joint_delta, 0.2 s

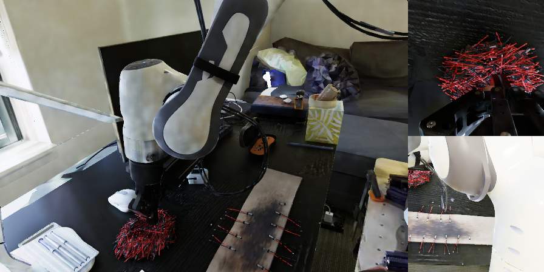R joints 22 32 4 -119 -4 156 19, 538 268 57, 6 4 -100, -19 98 3, 4. Camera 158 611 497, 50 -75 -44, -84 -54 -5

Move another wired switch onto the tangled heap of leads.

R519521479519485494525521
